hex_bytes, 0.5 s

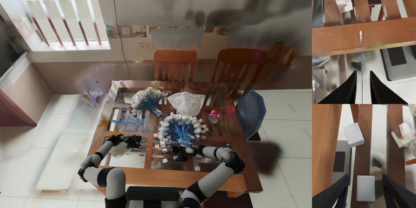R 132 1188 490, -64 76 0, 0 0 100, 45. L -142 1195 577, 66 74 -14, -20 -1 -98, 17. Camera 1218, -1 76 65, 100 1 0

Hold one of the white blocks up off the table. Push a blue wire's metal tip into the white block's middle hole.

7DD80D8387F48047FB7CD7B88038518047FB803C9C
